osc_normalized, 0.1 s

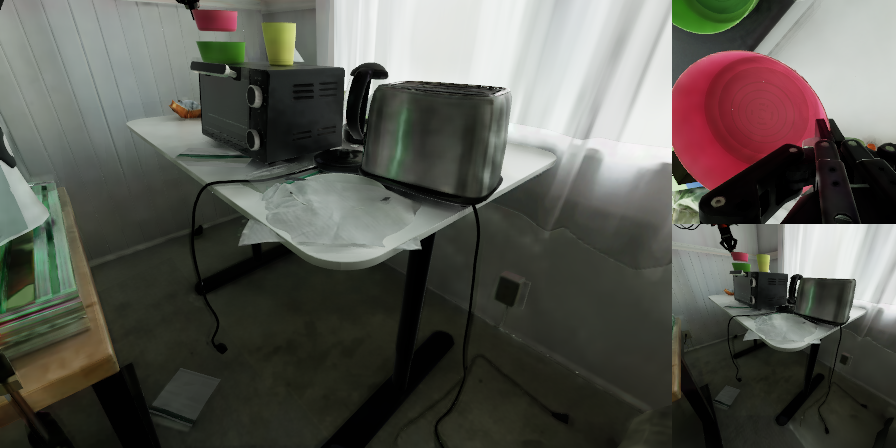R 499 420 319, 14 -11 -98, -69 70 -17, 2. Camera 117 -649 251, 56 67 -48, 77 -64 1

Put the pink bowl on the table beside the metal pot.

[-0.037, 0.045, -0.153, -0.007, 0.005, -0.001, 1.00]
